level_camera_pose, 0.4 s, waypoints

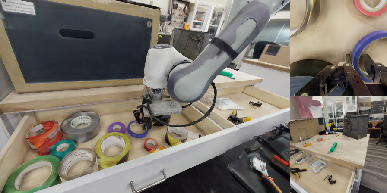R 45 374 416, -2 100 6, -96 0 -29, 28. Camera 240, 5 47 88, 100 -10 0
R511593354498600506404500471028

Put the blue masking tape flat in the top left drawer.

R512568354498600505404500471035
